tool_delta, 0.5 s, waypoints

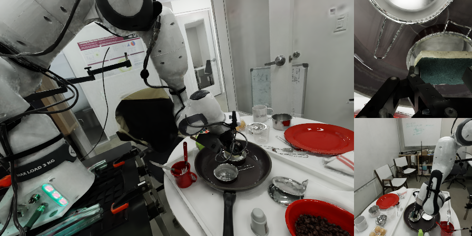R 154 442 561, 32 93 17, -46 0 89, 58. Camera 506, -10 35 93, 96 26 0

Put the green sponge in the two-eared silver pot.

R501500510501499500461
